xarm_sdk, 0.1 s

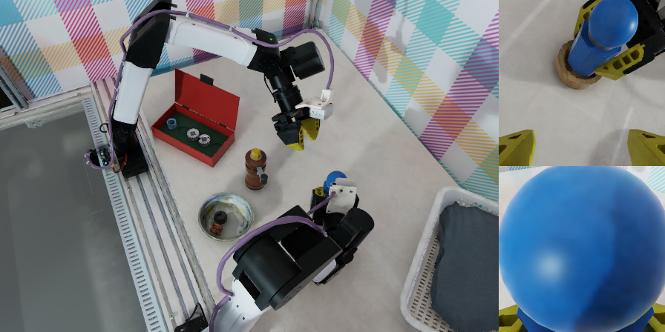R 420 -84 66, 49 83 -28, 86 -51 0, 50. L 402 34 141, 11 -72 -69, -84 -44 32, 58. Camera 46 -413 865, 23 50 -83, 91 -42 0
right.set_servo_cartesian([420.1, -83.9, 66.0, 179.5, -74.0, 60.0])
right.set_gripper_position(457)
left.set_servo_cartesian([402.5, 33.6, 141.5, 155.0, -40.4, -45.8])
left.set_gripper_position(532)

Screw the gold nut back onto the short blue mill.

right.set_servo_cartesian([420.4, -83.3, 58.8, 179.5, -74.1, 60.4])
right.set_gripper_position(351)
left.set_servo_cartesian([402.3, 33.3, 141.7, 155.0, -40.4, -45.8])
left.set_gripper_position(540)
